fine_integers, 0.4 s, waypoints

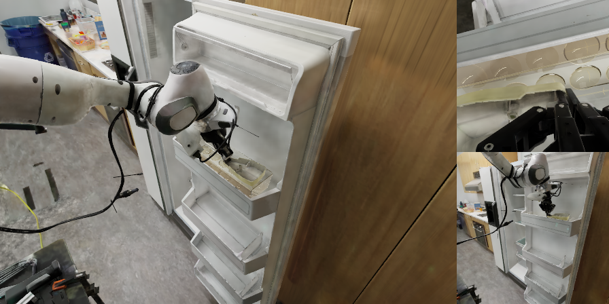R 723 -44 408, 30 -7 -95, 20 98 -1, 5. Camera 314 -539 974, 49 58 -64, 76 -65 0
72253,-4427,40765,2787,28157,-557,528

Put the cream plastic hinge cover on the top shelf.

69865,-4200,43578,2700,27075,-586,5
